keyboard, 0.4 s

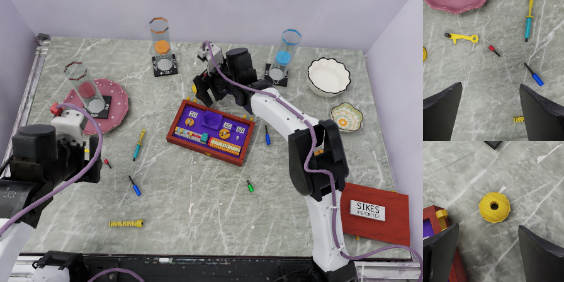R 20 798 528, -64 56 52, 64 1 77, 69. L -267 688 243, 9 74 67, 99 1 -14, 70. Camera 851, 4 92 40, 100 -5 0

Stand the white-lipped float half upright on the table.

R> a1 f1 x1 L> r1 x1
